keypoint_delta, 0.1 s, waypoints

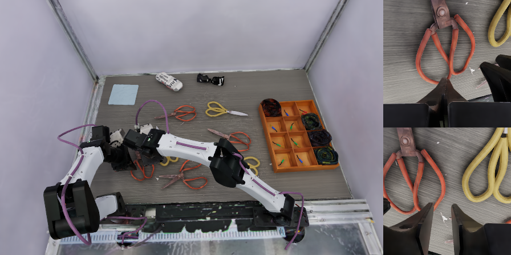R -191 898 378, -22 92 33, 93 9 35, 22. L -265 898 356, 35 90 28, 89 -41 19, 0. Camera 955, -3 86 51, 100 3 0

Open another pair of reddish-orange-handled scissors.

R498500503492498500501499504 L501505498506501492506501491
